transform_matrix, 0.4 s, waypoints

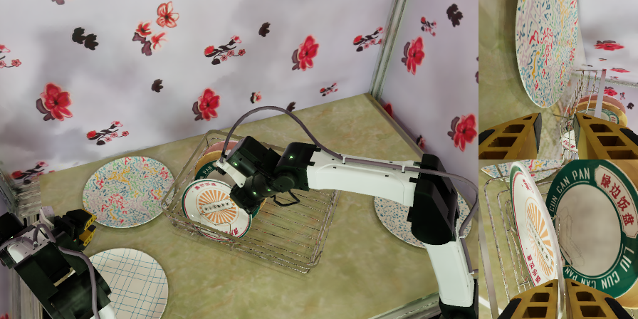R 393 41 162, 53 21 -82, 52 -85 11, 4. L 505 384 73, 54 -75 -39, 24 -30 92, 28. Camera -196 262 964, 64 -24 -73, -35 -94 0
right matrix: 0.673 0.518 0.528 0.393 0.484 -0.848 0.215 0.041 0.559 0.111 -0.822 0.162; gripper: 0.004
left matrix: 0.806 0.242 0.540 0.505 0.592 -0.302 -0.747 0.384 -0.017 0.922 -0.387 0.073; gripper: 0.028

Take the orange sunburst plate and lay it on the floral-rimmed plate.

right matrix: 0.615 0.496 0.613 0.394 0.463 -0.856 0.229 0.038 0.638 0.143 -0.756 0.218; gripper: 0.000
left matrix: 0.788 0.186 0.587 0.481 0.616 -0.263 -0.743 0.374 0.016 0.947 -0.322 0.117; gripper: 0.035
